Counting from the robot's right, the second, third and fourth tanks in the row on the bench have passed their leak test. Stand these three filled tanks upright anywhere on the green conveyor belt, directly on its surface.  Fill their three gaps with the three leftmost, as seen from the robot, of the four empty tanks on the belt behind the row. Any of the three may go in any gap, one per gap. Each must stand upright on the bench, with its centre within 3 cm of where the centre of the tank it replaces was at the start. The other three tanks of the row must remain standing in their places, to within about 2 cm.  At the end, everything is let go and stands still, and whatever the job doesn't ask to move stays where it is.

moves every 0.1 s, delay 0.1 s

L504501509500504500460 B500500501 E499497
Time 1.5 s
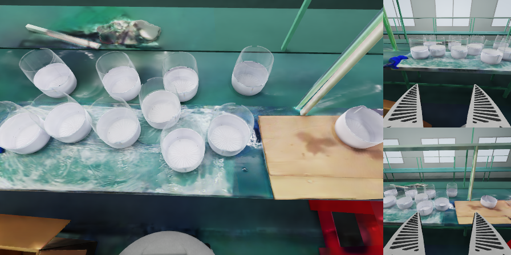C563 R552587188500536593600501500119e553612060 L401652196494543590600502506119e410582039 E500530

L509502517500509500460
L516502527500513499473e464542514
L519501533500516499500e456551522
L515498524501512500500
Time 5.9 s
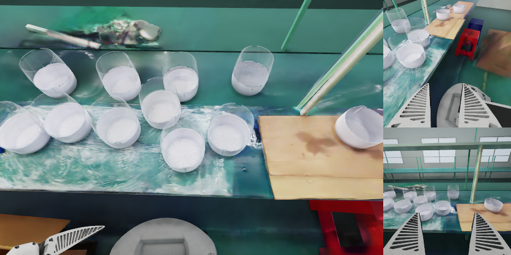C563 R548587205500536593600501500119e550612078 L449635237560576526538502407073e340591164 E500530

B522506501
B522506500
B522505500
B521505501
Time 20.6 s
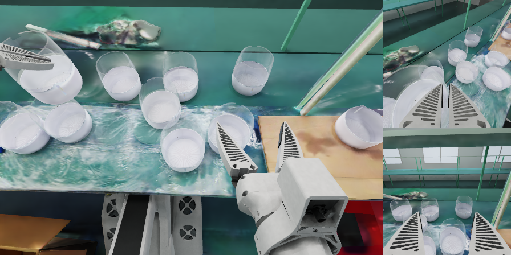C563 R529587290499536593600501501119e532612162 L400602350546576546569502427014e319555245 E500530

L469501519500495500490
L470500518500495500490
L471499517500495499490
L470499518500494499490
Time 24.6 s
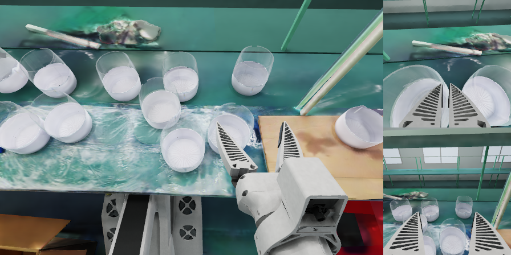C563 R529587290499536593600501501119e532612162 L303646408507576565599502487014e336564279 E500530

L507521500
L506519499
L504512501e501504500
L504510501e500503500
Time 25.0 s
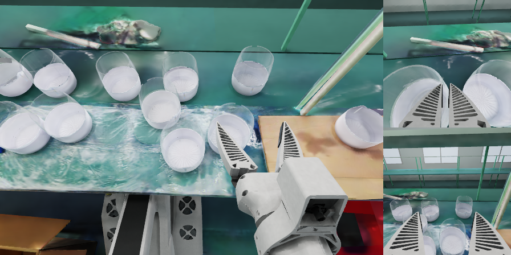C563 R529587290499536593600501501119e532612162 L303652408507576565599502487014e337568281 E500530

L506508500e499502499
L508506500e498501498
L506505501e499499498
L504505501
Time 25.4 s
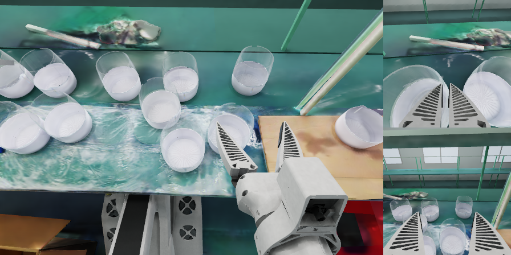C563 R529587290499536593600501501119e532612162 L304655408508576565599502486014e338569281 E500530

L503506500e500499499
L503507499e500500500
L504508498
L504507498
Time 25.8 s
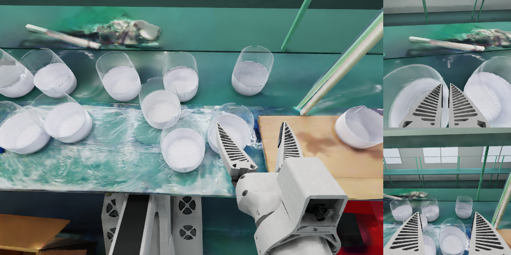C563 R529587290499536593600501501119e532612162 L304656408508575566599502486014e339569282 E500530

L503505498
L502504497
L502503497e497499497
L502503497e497500497
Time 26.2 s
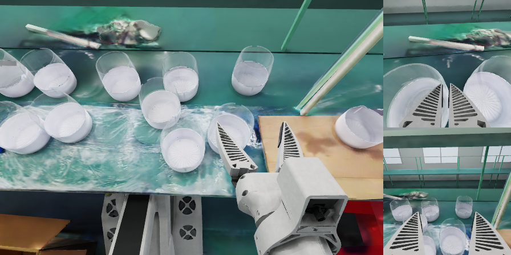C563 R529587290499536593600501501119e532612162 L304657408508575566599502486014e340569283 E500530

L502503497
L502503498
L501503498
L501502498
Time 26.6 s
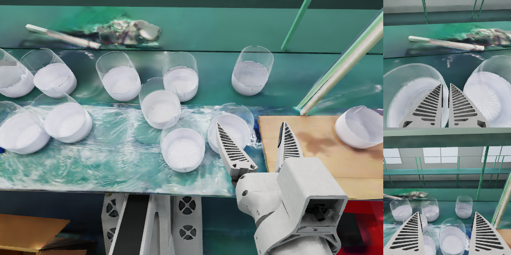C563 R529587290499536593600501501119e532612162 L304657408508575566599502486014e340569283 E500530

L501502498499499500540
L501502498499499500540
L500502498499500500540
L498500499500500500526
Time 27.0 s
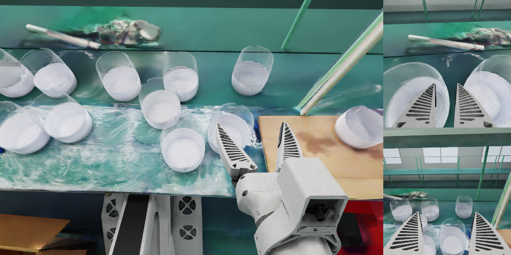C563 R529587290499536593600501501119e532612162 L305658408508576565599501487051e340569283 E500530

L498492497500500500517
L498483495500500500507
L497472493e470513469
L497467489e469512466
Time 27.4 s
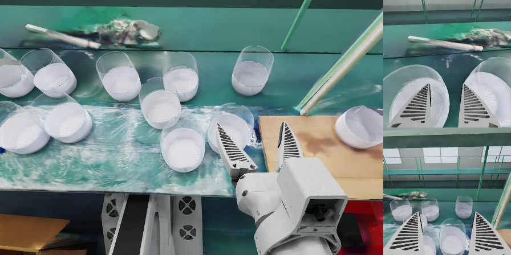C563 R529587290499536593600501501119e532612162 L305652408509575565599501486072e338569280 E500530

L494472482e477502473
L495469485
L505471488
L516473490500500501500
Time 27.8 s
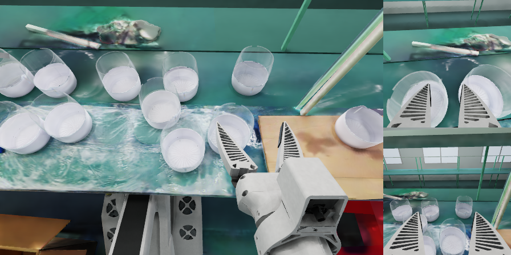C563 R529587290499536593600501501119e532612162 L305639403508576565599501486072e329571270 E500530

L525486492500501502500
L531496494500502501500
L535504494499502501500
L535505495499502502500
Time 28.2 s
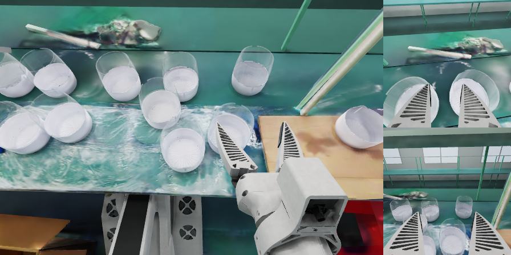C563 R529587290499536593600501501119e532612162 L316633402508575566599503485072e326574265 E500530

L537506496
L538505497499502501500
L539505497
L539504497500503501500
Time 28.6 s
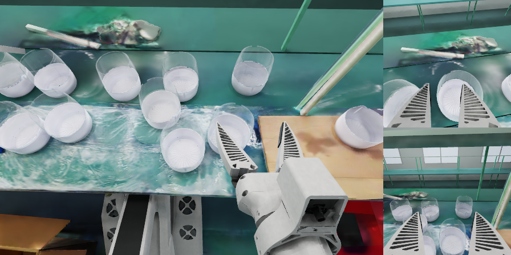C563 R529587290499536593600501501119e532612162 L330633402507575565598505483072e327580265 E500530

L540505497500503501500
L539505497
L540505497499502501500e503501504
L537502497500503501500
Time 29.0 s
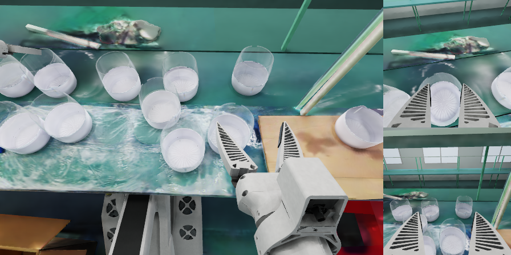C563 R529587290499536593600501501119e532612162 L346635401509575565598506480072e329585267 E500530

L531496499
L534499498500502502500
L535500498
L535496500501502501500
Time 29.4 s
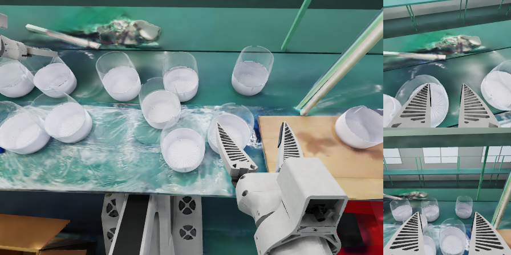C563 R529587290499536593600501501119e532612162 L360636401509576565597508477072e330584269 E500530

L535498500
L537500498501502501500
L537499498501502502500
L538501498500503502500e510499512
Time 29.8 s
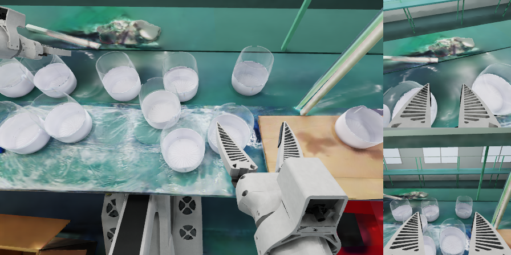C563 R529587290499536593600501501119e532612162 L374636401509575565597509476072e333585273 E500530

L537499499e511498512
L536494501501502501500
L523496501
L522498499
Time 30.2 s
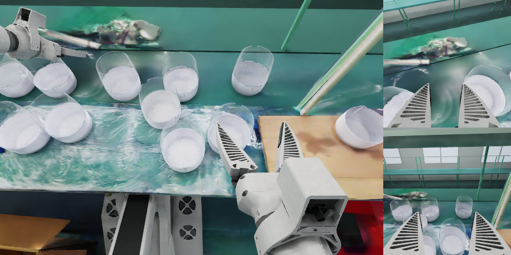C563 R529587290499536593600501501119e532612162 L387636401509575565596511473072e337586277 E500530

L522500499501501500500e504492505
L524500498e502488505
L508492503
L507494502501500501500
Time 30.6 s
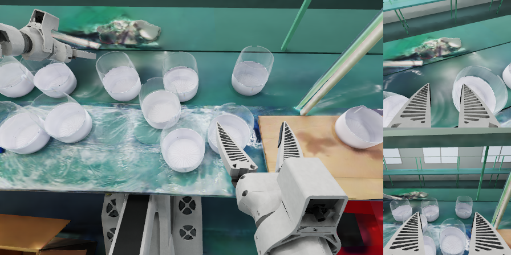C563 R529587290499536593600501501119e532612162 L396637401510575565595512471072e339584280 E500530

L511498500
L513498499e500485503
L510499499e497481501
L501490505502500500500
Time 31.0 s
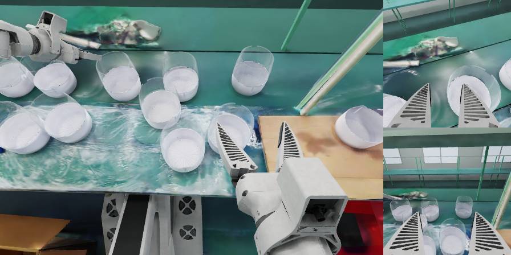C563 R529587290499536593600501501119e532612162 L401638400510576564595512470072e340582281 E500530

L503493503
L505497500
L506498500e499487501
L507498500e499484501
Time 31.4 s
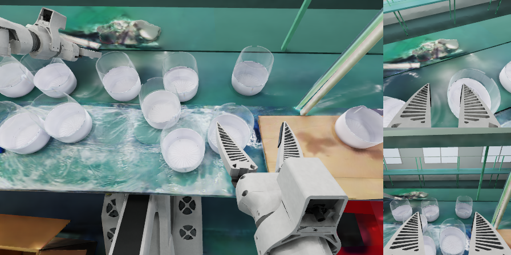C563 R529587290499536593600501501119e532612162 L402638401510576565595513470072e340579282 E500530

L501490504
L500494502
L500498500
hold
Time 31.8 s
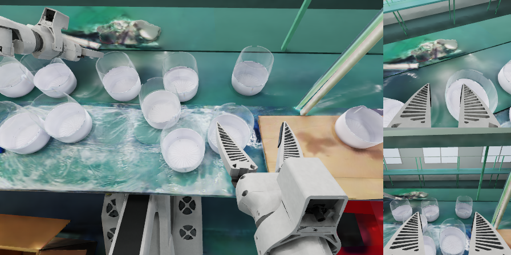C563 R529587290499536593600501501119e532612162 L404636401511575565595513470072e340576282 E500530

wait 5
L501513504
L503528509
L504530507
L505526506
L504523506
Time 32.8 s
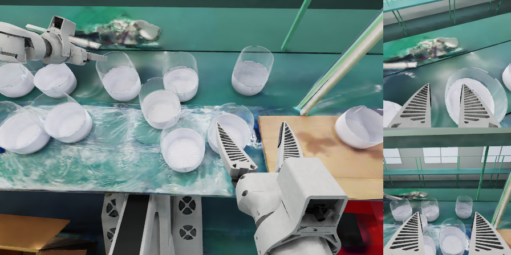C563 R529587290499536593600501501119e532612162 L404645404510575566595513470072e341579283 E500530

L504521505
L503517504
L503514503
L502512503
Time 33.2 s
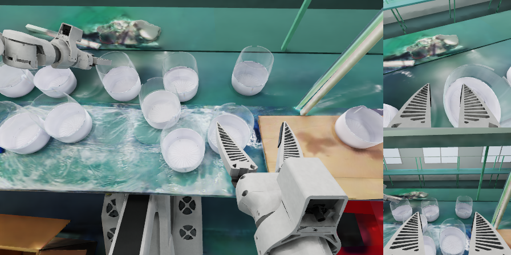C563 R529587290499536593600501501119e532612162 L405652407510575565595513470072e343581284 E500530

L502509502
L501507501
L501506501
L501507501
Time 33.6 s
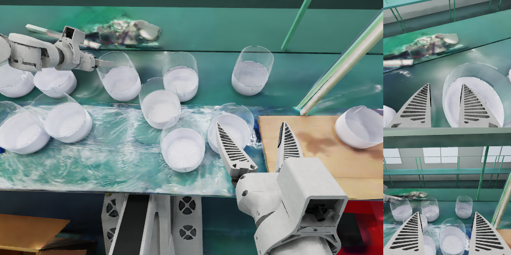C563 R529587290499536593600501501119e532612162 L405655408510575565595513470072e344582285 E500530

L502507501
L502507501
L501506501
L501504500
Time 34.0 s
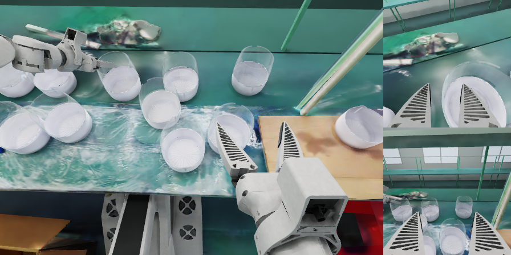C563 R529587290499536593600501501119e532612162 L405657408510575565595513470072e344583285 E500530

L501502499
hold
hold
L499501500500500500460
L497500501500500500460
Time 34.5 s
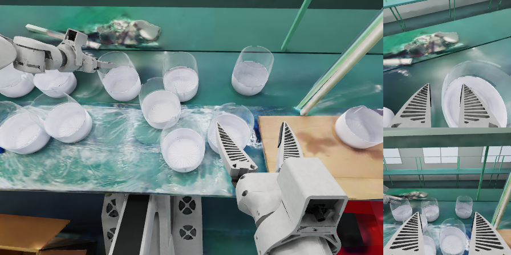C563 R529587290499536593600501501119e532612162 L405658408511575565595513470062e345583285 E500530

L496500502500500500460
L494500502500500501473
L496499501500500501482
L497499501500500500488
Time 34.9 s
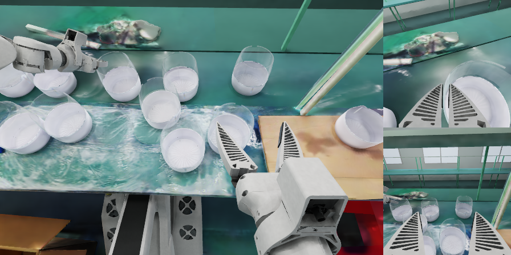C563 R529587290499536593600501501119e532612162 L405658409511575565595513470014e345583285 E500530

L497499500500500500488
L498499500501500500488
L498492500
L498485500
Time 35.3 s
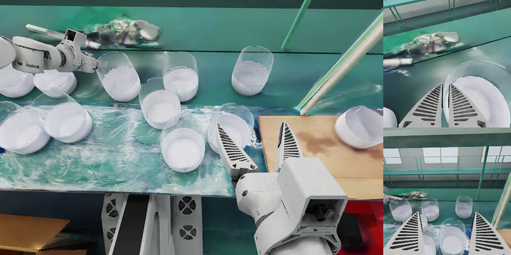C563 R529587290499536593600501501119e532612162 L404658409511575565595513470014e344582285 E500530

L500473496500501500490
L500465493500502500490
L499475496
L498489499
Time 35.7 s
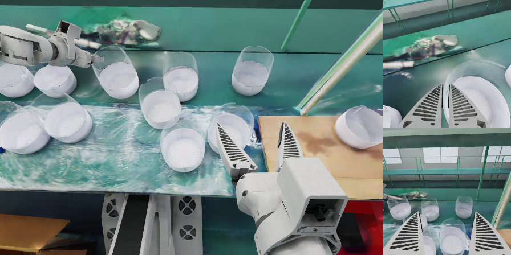C563 R529587290499536593600501501119e532612162 L404649407512575565594512469014e343579284 E500530

L500497499
L500497499
L500497500
L500498500
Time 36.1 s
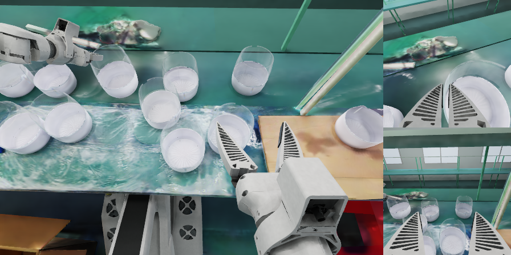C563 R529587290499536593600501501119e532612162 L404648407512575565594513468014e342578284 E500530

hold
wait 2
L501498491500503500490
L501497483500505500490
L501499474500507500490
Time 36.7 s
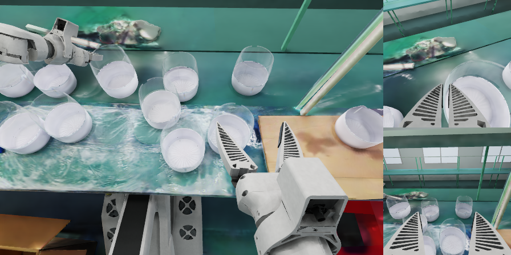C563 R529587290499536593600501501119e532612162 L405646405514575565593513466014e341578283 E500530

L502502468500508500490
L502504465500509501490
L502504465499509501490
L503502467499509500490
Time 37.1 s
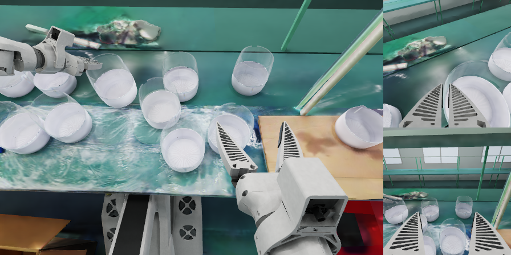C563 R529587290499536593600501501119e532612162 L407646392521575563588513455014e333578275 E500530

L503502467500508500490
L504502467500508501490
L506502467500508500490
L507501468501508500490
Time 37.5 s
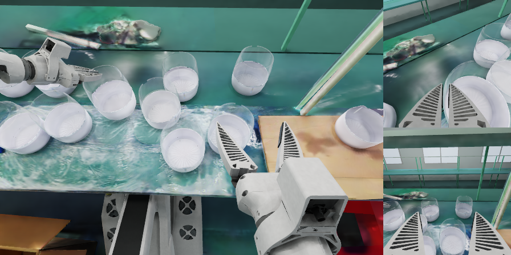C563 R529587290499536593600501501119e532612162 L410646379529575559582513444014e327576267 E500530

L508501468501508500490
L509501468500509500490
L510501469500509500490
L510502470500508500490
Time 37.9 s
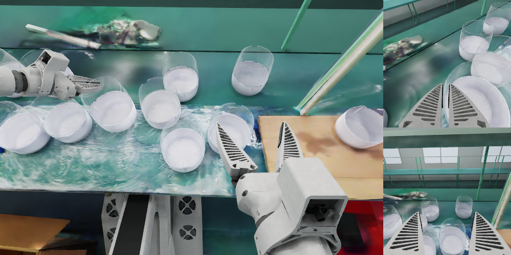C563 R529587290499536593600501501119e532612162 L414646366536575555574513434014e323573260 E500530

L510503473500507500490
L507503482500504500490
L504508491
L503513495500501500490
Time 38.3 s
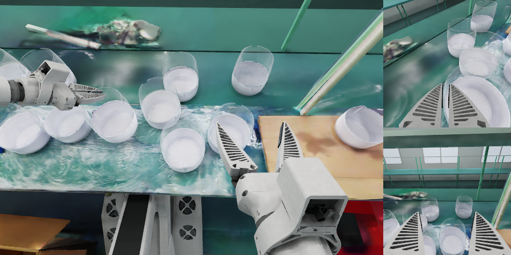C563 R529587290499536593600501501119e532612162 L418648357540575552568513428014e321572255 E500530

L502515495500502500490
L503512495e499512496
L502509496e500512496
L503513493
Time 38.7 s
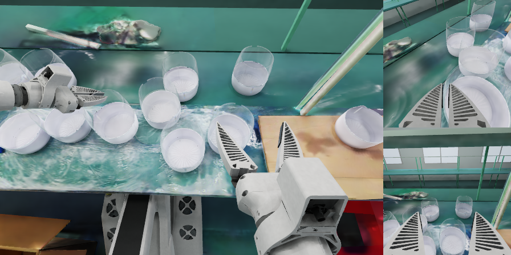C563 R529587290499536593600501501119e532612162 L418651356541575552567514427014e321574254 E500530

L502509495
L501506499
L502506499
L502506499
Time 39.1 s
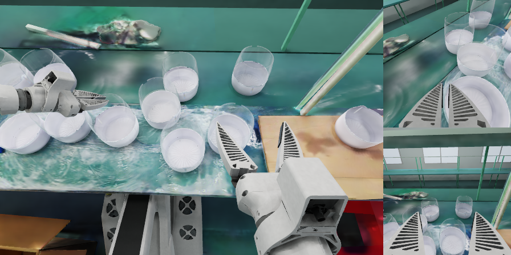C563 R529587290499536593600501501119e532612162 L418654355541575551567513427014e321576254 E500530

L501506500
L502505500e501510498
L502503500e500509498
L502507495
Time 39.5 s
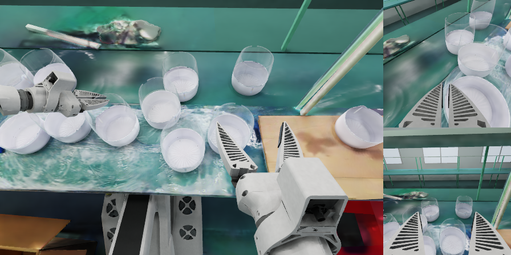C563 R529587290499536593600501501119e532612162 L419655356541575552567514427013e321577254 E500530

L501504497
L501502499
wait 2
L501501498500500500540
L502500497500500500540
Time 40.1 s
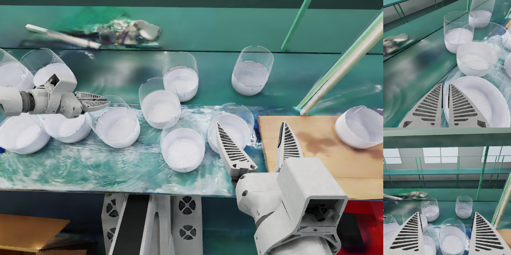C563 R529587290499536593600501501119e532612162 L419656355541575551567513427018e322579254 E500530

L503499496500500500540
L503499496500500500526
L500492496500500500517
L498484496500500500507
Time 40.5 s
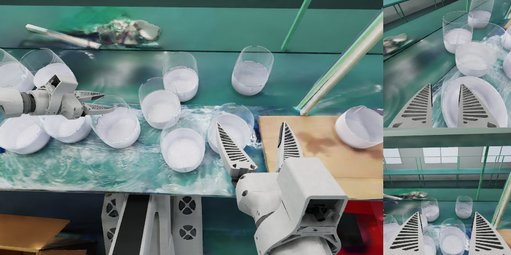C563 R529587290499536593600501501119e532612162 L420656353542575551567512427068e321578254 E500530

L494474497e497496493
L492468496e497494492
L496473490
L497470492
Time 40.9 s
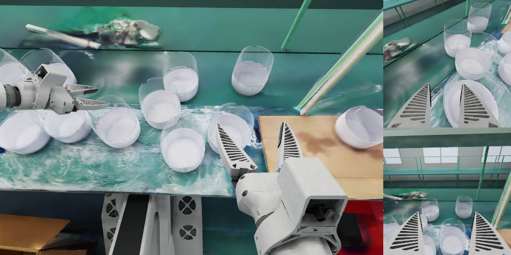C563 R529587290499536593600501501119e532612162 L419645352542575551567512427071e321576252 E500530

L506471492501501500500
L515475489500502500500
L524485487
L529491488500503500500
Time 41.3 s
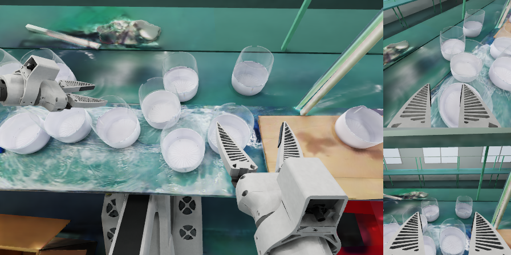C563 R529587290499536593600501501119e532612162 L423636347543575550566511426071e321574254 E500530

L533497486500504499500
L533498487500503499500e509498518
L533499486500503499500e510494519
L533491491501503499500
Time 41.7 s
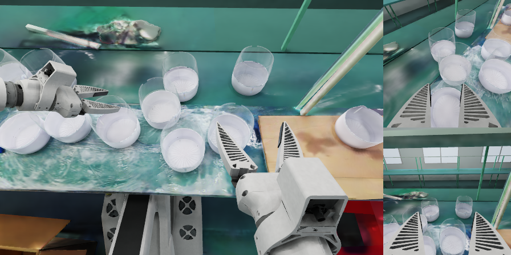C563 R529587290499536593600501501119e532612162 L435636341545576546563509423071e325576262 E500530

L533494489
L533496489500502499500
L534496488500503498500
L534496487500503498500e515495520
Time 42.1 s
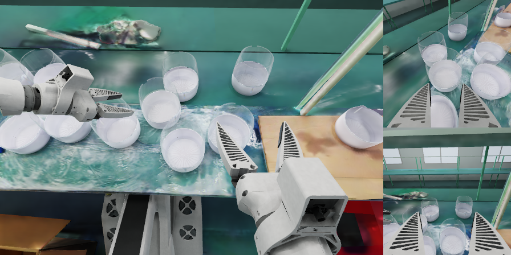C563 R529587290499536593600501501119e532612162 L448636337547576544561508421071e330576271 E500530

L534497487500503499500e516492520
L534493489501503499500
L534495488500503499500
L534497487499502499500
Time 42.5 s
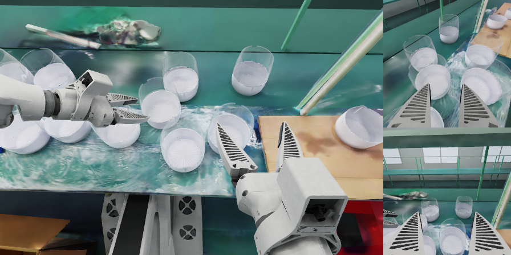C563 R529587290499536593600501501119e532612162 L461636332550576542558506419071e336575279 E500530

L531497488499502498500
L527497490e515490513
L521499492500502499500e513486511
L512492500
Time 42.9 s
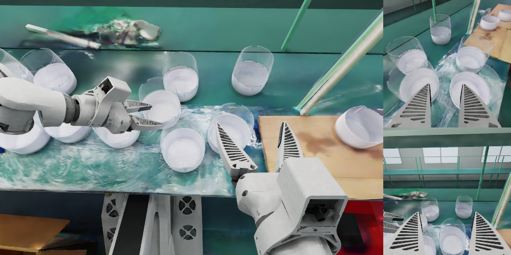C563 R529587290499536593600501501119e532612162 L473637327552576538556504417071e343575285 E500530

L510495498
L510498497
L510499496e507489505
L509499497499501500500e506486504
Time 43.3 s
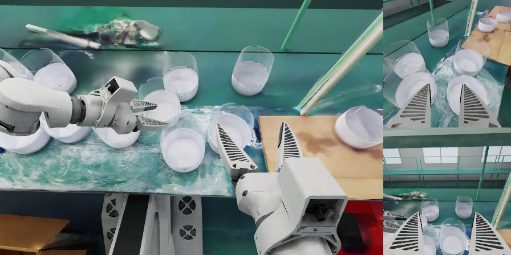C563 R529587290499536593600501501119e532612162 L477637326553576538555504416071e346573288 E500530

L508494500
L506497499
L506499497
L505499498e503488502
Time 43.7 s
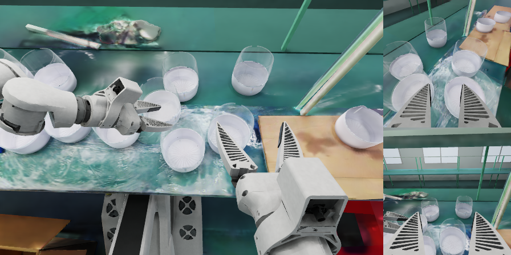C563 R529587290499536593600501501119e532612162 L480636325553576537554504416071e348569289 E500530

L505499498e502486501
L504494502
L502497501
hold
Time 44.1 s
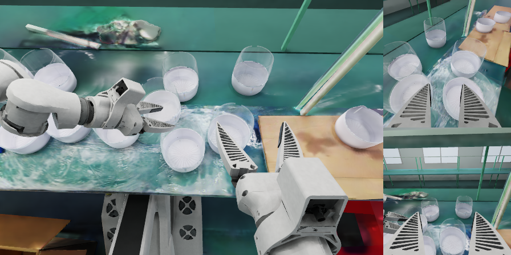C563 R529587290499536593600501501119e532612162 L481636324553576537554503416071e350567290 E500530

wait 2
L505513503
L509526506
L509526502
L508522501
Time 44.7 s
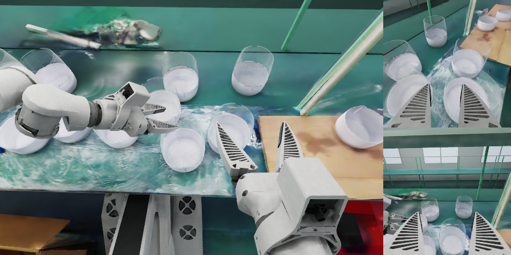C563 R529587290499536593600501501119e532612162 L483642326553576538554504416071e351570291 E500530

L507520502
L506519501
L506515501
L505512500
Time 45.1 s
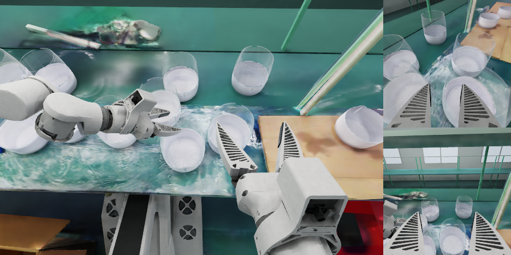C563 R529587290499536593600501501119e532612162 L486650328553576538554504416071e354575292 E500530

L504510500
L502507500e501499500
L502505500e500497500
L502502503
